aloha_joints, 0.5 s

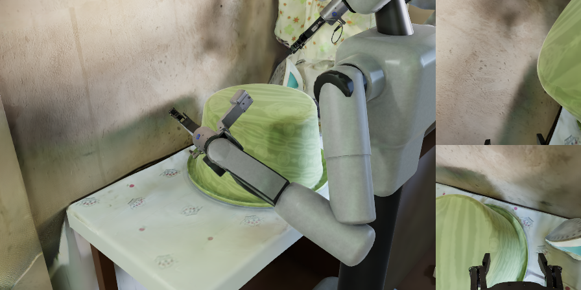R joints -16 103 29 -121 137 48 -23, 423 -207 317, 53 41 -75, 37 -90 -23, 70. L joints 27 22 -23 -126 20 -8 -32, 435 269 229, 93 -35 -11, -29 -51 -81, 70. Camera -439 1006 765, 62 -62 -47, -71 -70 -3
[0.475, 0.388, -0.394, -2.192, 0.351, -0.147, -0.555, 1.00, -0.273, 1.797, 0.505, -2.112, 2.392, 0.836, -0.403, 1.00]

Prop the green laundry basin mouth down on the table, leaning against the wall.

[0.505, 0.470, -0.408, -2.106, 0.562, -0.459, -0.421, 1.00, -0.314, 1.747, 0.506, -2.087, 2.349, 0.903, -0.303, 1.00]
